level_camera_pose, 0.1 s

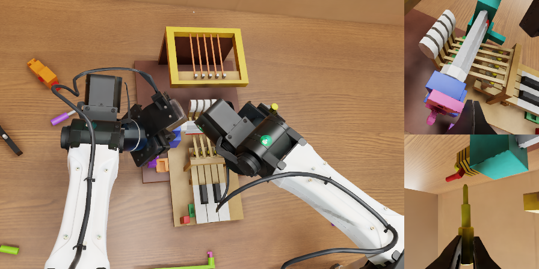R 292 642 251, 53 54 65, -79 2 62, 13. L 94 696 202, 75 62 22, 43 -21 -88, 0. Camera 860, 22 93 28, 97 -23 0
R573661313553554565421502562013 L523674301575562522543479412000

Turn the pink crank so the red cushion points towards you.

R573661313553554565421502562000 L522671307575562525544482412000
